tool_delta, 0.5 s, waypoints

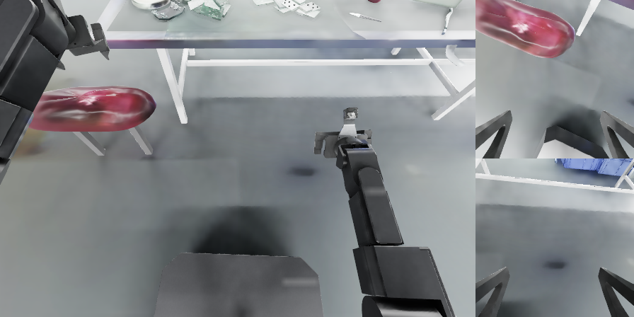R 308 519 381, 12 55 83, 99 -15 -5, 99. L -368 334 464, -16 92 36, 92 0 40, 99. Base. Camera 437, 2 87 50, 100 -2 0

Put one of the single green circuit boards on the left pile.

R500500500500500500499 L500500500 B524500484
